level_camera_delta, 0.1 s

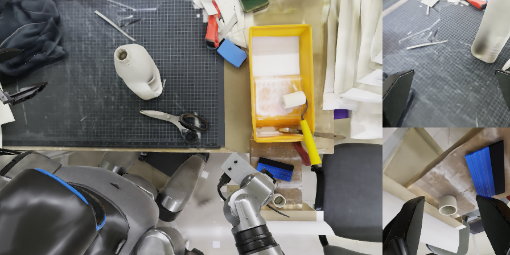R 137 627 -143, 22 96 -18, 64 0 77, 49. L -355 492 122, 62 61 49, 63 -2 -78, 82. Camera 698, -5 100 0, 100 5 0

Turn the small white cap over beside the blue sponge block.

R554506457489509488501
